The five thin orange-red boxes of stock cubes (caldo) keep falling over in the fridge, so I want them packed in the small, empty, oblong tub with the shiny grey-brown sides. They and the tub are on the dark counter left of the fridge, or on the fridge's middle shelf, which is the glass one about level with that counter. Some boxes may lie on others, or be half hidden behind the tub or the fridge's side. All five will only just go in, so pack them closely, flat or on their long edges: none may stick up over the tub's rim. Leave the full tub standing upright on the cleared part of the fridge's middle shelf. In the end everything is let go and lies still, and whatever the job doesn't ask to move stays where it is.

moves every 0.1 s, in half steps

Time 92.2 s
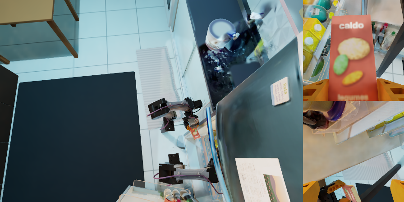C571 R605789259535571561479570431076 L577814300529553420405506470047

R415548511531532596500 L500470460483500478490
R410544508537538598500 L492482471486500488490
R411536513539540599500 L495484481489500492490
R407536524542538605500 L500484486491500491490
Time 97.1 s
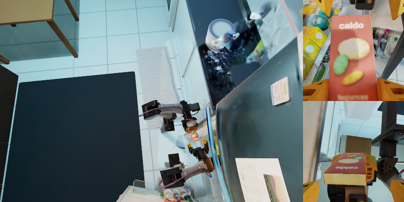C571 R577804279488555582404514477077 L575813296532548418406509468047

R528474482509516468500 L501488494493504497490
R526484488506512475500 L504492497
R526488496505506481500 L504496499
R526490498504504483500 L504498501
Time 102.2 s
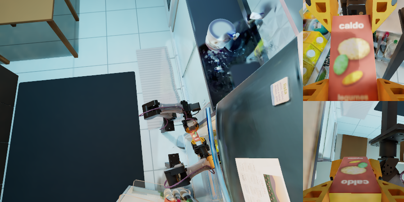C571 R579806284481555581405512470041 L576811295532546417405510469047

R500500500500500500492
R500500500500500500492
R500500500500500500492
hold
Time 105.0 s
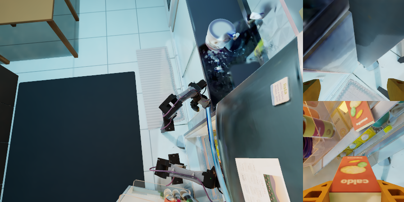C571 R607787236555578528462554425041 L596810341551574457432505427070

R574388400423486408490 L614402547522444497500
R569382405420486409490 L626404544523446494500
R567374405416490410490 L639418540515448494500
R565366405413492408490 L651436538505450495500
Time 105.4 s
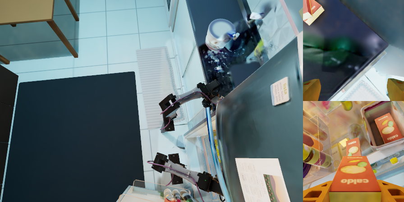C571 R615776222579560510482539410041 L613794343560575473445514418070

R565372409412494412490 L656468543496452503500
R564378414412496414490 L656484543491454505500
R559402420413498422490 L648496542489458508500
R553422425419500429490 L637502538487462508500
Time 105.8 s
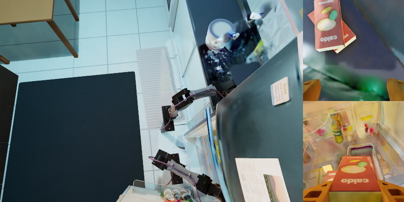C571 R625770208594533495492509401041 L639791346560577478460505409070

R556468439433500447490 L616500531491468507500
R555502451446498462490 L597500524493472507500
R559514473462494473490 L567500512495480505500
R559514491471490482490 L549500505496488503500
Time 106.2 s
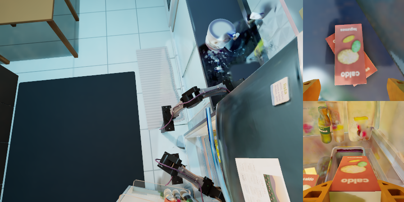C571 R632781203596528493494497400041 L654790348561577479467500406070

R546500499482492487490 L529504506498490502500
R535498505489494492490 L519506507500492502500
R520480499488498490490 L513508506501492504500
R513468494486500486490 L511508506503492504500
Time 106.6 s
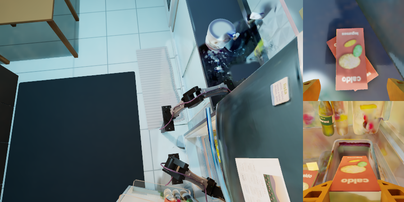C571 R637789204594533498498498400041 L656790348561577478468499405070

R511458490485502482490 L513506506502492502500
R511456490485502482490 L513508506502494502500
R511456490485502482490 L511506508502494502500
R511456490485502482490 L507504509504494501500
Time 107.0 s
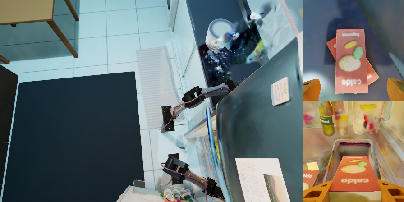C571 R637789204594533498498498400041 L657791348560577479469498405070

R509458491485502482490 L503500508
R509462491487502484490 L503498504
R505468493490502487490 L502496502
R503478495493502491490 L502496502
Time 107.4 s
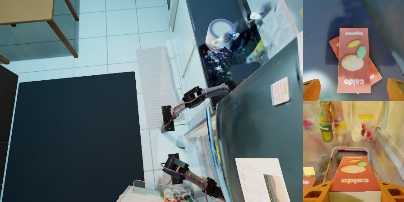C571 R638785203596528496498493400041 L657791349560578481471499404070

R502486498495500495490 L502496500
R500490500
R498496500
hold
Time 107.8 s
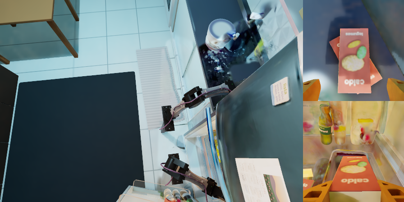C571 R639784203597525496498491400041 L657791349560578481471499404070

hold
R510512497505500509490 L502516500
R521526495511498519490 L504534497
R533540491514498526490 L504550497
R539562492519498534490 L501564496
R534576497520498537490 L504552497
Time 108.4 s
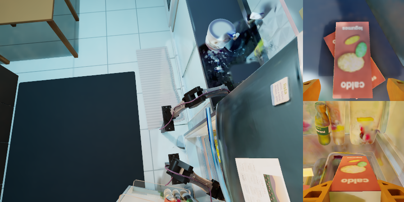C571 R644785201595531497499494400041 L657797348559578481471499404070

R528576498520498537490 L506538501
R518562499514498528490 L506524501
R512550500511498521490 L502522502
R503542504508498515490 L498522500
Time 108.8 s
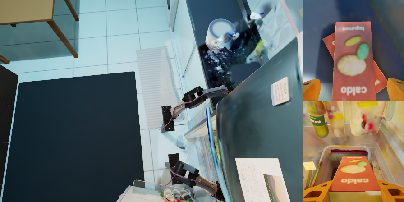C571 R647790200592539499500498400041 L658798348561577481471500404070

R503534504508498513490 L498522500
R501528504508498511490 L496522501
R501526504508498511490 L496522501
R501526504508498511490 L496518501
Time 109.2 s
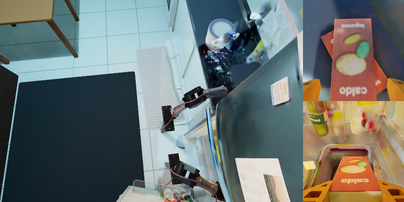C571 R647791200592540499500498400041 L658800348561577481471500404070

R501526504508498511490 L498510500
R499524504506498511490 L500504500
R499516504505498507490
R499508504
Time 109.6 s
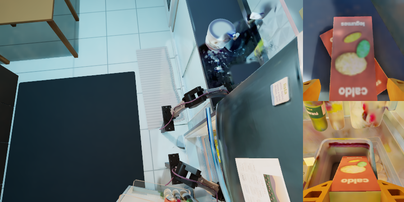C571 R647794200590544500500501400041 L658801348561577481471500404070

R501502504
hold
hold
hold
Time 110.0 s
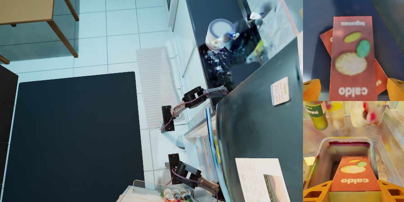C571 R647795200589545501500501400041 L658801348561577481471500404070

hold
hold
hold
hold
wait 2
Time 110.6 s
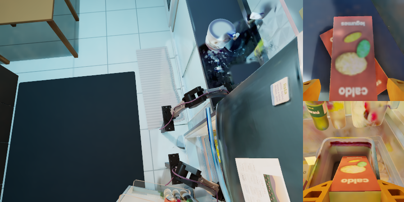C571 R647795201589545502501501400041 L658801348561577481471500404070

R500498500500502500518 L500504500
R500498500500502500518 L500506500
R500498498500502500513 L500506500
hold
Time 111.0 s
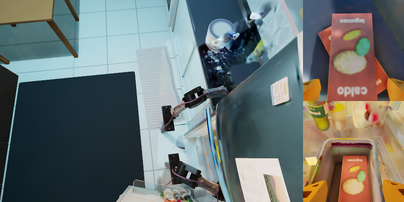C571 R648794201590544502501501400058 L657801348560578481471499404070

R497502496
R497502496
R481486511499492492519
R466470527498484484519
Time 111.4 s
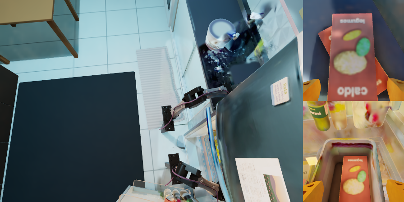C571 R647794202590544503503502400072 L657801348560578481471499404070

R420464532499482478510
R379462530500486474500
R349496531516492483500 L500498500500502498492
R343530542532492495500 L500498500500502498492
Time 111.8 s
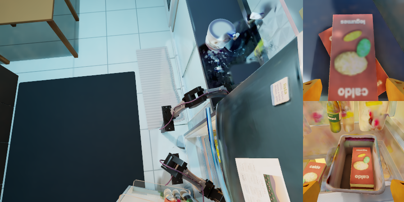C571 R629788205594533506505503400077 L658801348560577481471499404065

R344580566557494514500 L500498500500500500484
R345614584579498527500 L498500500500500500484
R367622581588514535500 L498486500500500500484
R385618570591528539500 L498472500500502500484
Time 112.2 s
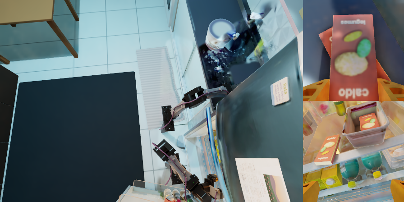C571 R607799211593536509497530404077 L658801348561577481471499404044

R424584570588530545500 L498464500500500500484
R450558572585528552500 L498456500500500500484
R477520578571522558500 L500460500500500498492
R493486574558520562500 L500468500500500498492
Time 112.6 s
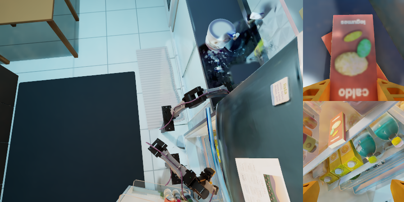C571 R602803221587548515483555418077 L658799348560577481471499404042

R503464574546520562500 L498474500500500500492
R505466570540524567500 L498474500
R489472599545512568500 L500474500
R474470621550500565500 L502474502
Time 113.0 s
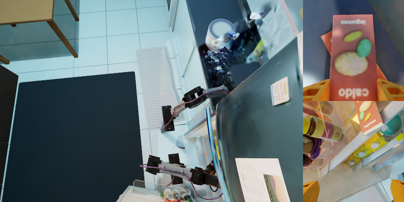C571 R606790238572563530473565429077 L657799348560578481471499404042

R442496610556502564500 L502478502
R420522587559508568500 L500488500
R405546557563516571500 L498496500
R402554549569518570500
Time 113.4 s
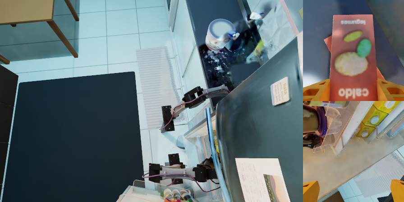C571 R598789255551569551452573451077 L658796348560578481471499404042

R408556546571520570500
R416552545573524570500 L500496500
R437532554569518566500 L502496500
R453518562564512563500 L502496502
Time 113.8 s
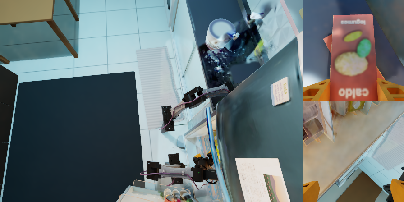C571 R590795260540564565431568476077 L657797348560578481471499404042

R464508568557502558500 L502496502
R472506571552494553500 L502496502
R477512560544492548500
R479518546535494543500
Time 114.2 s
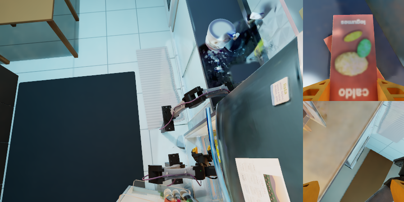C571 R586795270525554581415552491077 L658796348560578481471499404042

R472526527522496539500
R464532514514498536500
R469528507508498529500
R471524506506498523500
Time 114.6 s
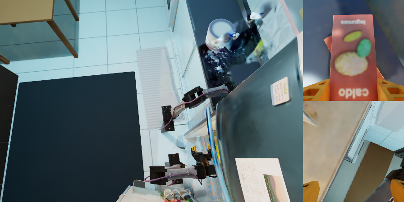C571 R585797272519552583410544494077 L658796348560578481471499404042

R473520506505498519500
R472520504505498519500
R474520504505498517500
R474518504505498517500
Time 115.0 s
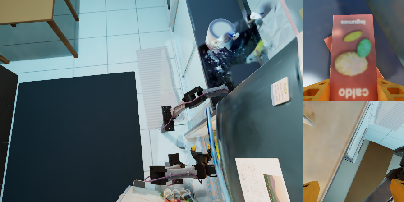C571 R585797272518552584410542494077 L658796348560578481471499404042

R478516503504498516500
R484508502503500510500
R488504502503500506500
R494502501
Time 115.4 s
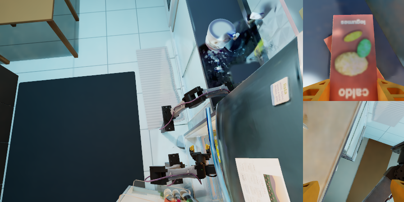C571 R582800273515551585407537494077 L658796348560578481471499404042

hold
hold
hold
L484486502510514499490
L468472505520528499490
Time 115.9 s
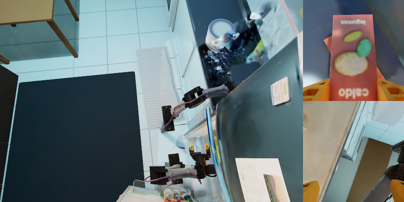C571 R582800273515551585407536494077 L658796348560578481469501405042

L422468506528540508490
L377464504529546520490
L325474496525550535490
L291488485521554547490
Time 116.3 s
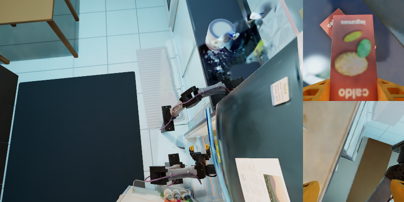C571 R582800273515551585407536494077 L644790351552584481451511413042

L271504472513556557490
L256520464504558564490
L266524467499556559490
L281516470497556549490
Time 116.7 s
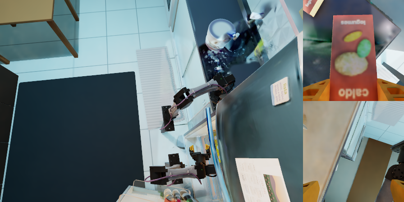C571 R582800273515551585407536494077 L616789350530593478431505428042

L302514463489558534490
L319516453481558523490
L335534438470558517490
L349546426461556512490
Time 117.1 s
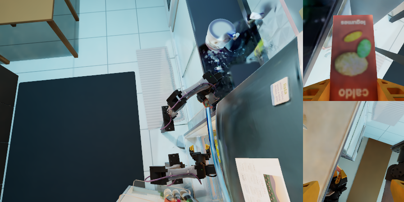C571 R582800273515551585407536494077 L593792349517594471416498445042

L385562418459552498490
L416568416459546484490
L448564397453530473490
L474558383449514467490
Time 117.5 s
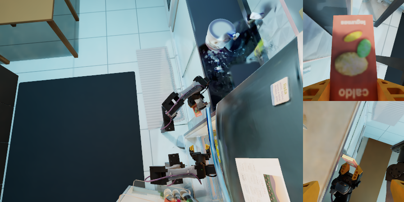C571 R582800273515551585407536494077 L580804340514588454408495461042

L503536358444504464490
L521516341442500462490
L529492328439504461490
L523478329436504463490
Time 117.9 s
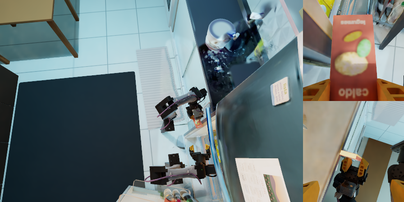C571 R582800273515551585407536494077 L582809318527573437405508469042

L504478350437504471490
L487484371440504477490
L476496407449502485490
L469504430456502490490
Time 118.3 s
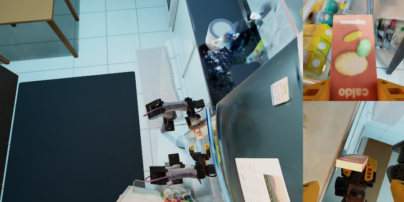C571 R582800273515551585407536494077 L581808300534554423406518471042

L467514454468500503490
L459524468476502514490
L464520477480502515490
L469514480484504515490
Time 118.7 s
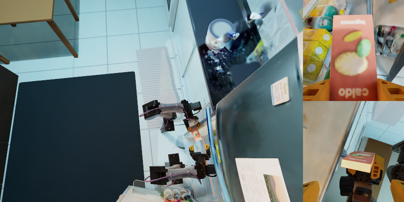C571 R582800273515551585407536494077 L578811297535549421406516469042

L473508482484504513490
L475506482485504510490
L475506482485504510490
L475506484485504510490
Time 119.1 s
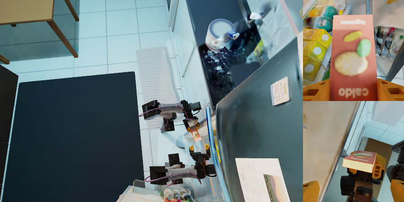C571 R582800273515551585407536494077 L578811297535549420406515468042

L480504485487504510490
L486502490491504507490
L489502494495502505490
L493502497
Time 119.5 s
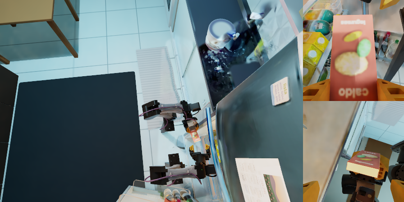C571 R582800273515551585407536494077 L576811295533545417406512469042

L494502499
hold
hold
R497504509499494506500
R494506517498488514500
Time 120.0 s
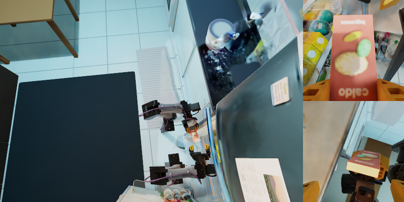C571 R581800273512551585407535492077 L576811295532545417406511469042

R492508528497482519500
R499508533495480523500
R505500536495480519500
R514496538494480515500
